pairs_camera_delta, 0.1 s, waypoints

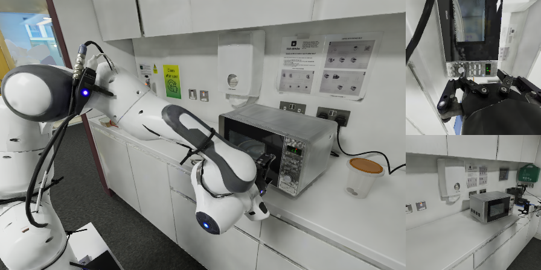R 242 115 694, 69 -27 67, 0 -93 -37, 88. Camera 565, -3 -91 -41

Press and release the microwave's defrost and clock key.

done
